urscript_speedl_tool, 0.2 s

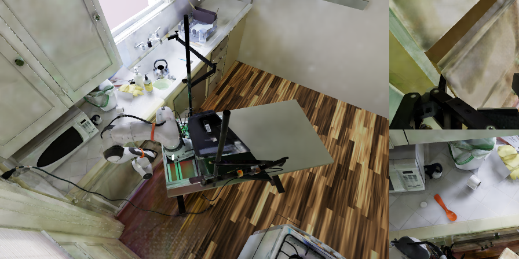R -450 1571 738, -30 48 82, 94 30 16, 83. Camera 1294, 0 85 53, 100 0 0

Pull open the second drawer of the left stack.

speedl(in_tool([-0.029, 0.077, -0.095, -0.39, 0.16, 0.45]), a=5)
rq_move(32)
